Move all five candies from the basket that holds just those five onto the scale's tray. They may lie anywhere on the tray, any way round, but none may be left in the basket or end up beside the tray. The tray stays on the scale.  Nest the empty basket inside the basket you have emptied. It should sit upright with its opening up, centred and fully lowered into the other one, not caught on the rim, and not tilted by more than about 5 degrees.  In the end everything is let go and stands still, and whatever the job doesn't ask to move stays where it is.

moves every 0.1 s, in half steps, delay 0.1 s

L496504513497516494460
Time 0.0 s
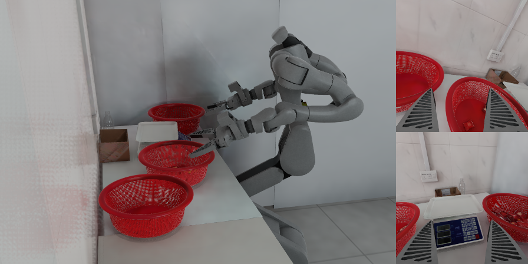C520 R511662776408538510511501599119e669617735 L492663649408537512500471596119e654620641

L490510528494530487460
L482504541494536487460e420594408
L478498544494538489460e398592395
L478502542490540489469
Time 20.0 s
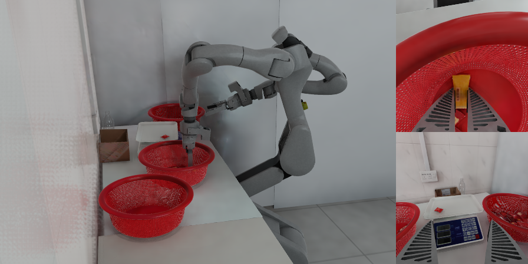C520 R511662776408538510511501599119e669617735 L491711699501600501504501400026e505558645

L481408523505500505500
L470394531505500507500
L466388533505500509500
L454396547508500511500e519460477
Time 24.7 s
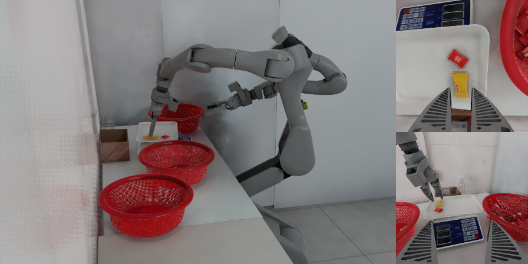C520 R511662776408538510511501599119e669617735 L441682747474595517498518402046e508564670

L522454440491514493500
L525472434491514493500
L526484430493512493500e494478442
L526488428491512493500e494484442
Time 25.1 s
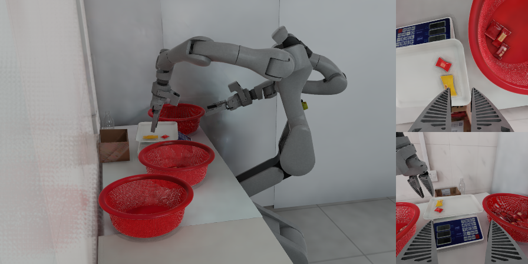C520 R511662776408538510511501599119e669617735 L447675736480597514489512401046e507556662

L526496430491514493500
L526506430493514493500
L524510430493514493500
L523524436493514493500
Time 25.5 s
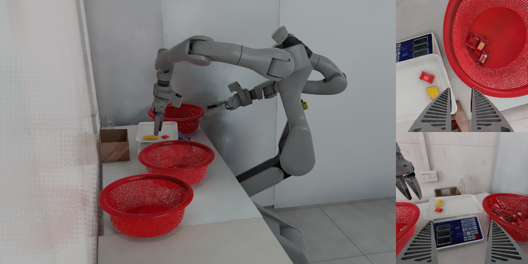C520 R511662776408538510511501599119e669617735 L453675721487599510478507403046e506554652

L522538440491516493500
L524546444491516491500
L520556457493514491500
L513566464493514491500
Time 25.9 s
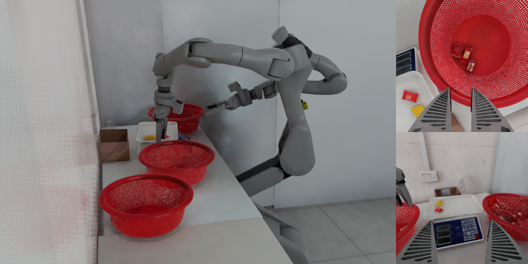C520 R511662776408538510511501599119e669617735 L457683711492600506467503405046e505558650

L514570468493514491500
L514566474495512491500e490550512
L513558478495510493500e492546511
L514550484497508494500
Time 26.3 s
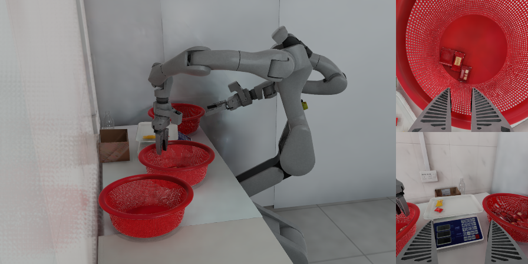C520 R511662776408538510511501599119e669617735 L459696706498600503459501409046e504565652

L510540488497506494500
L507530491497504496500
L505522493
L503518493498502498500
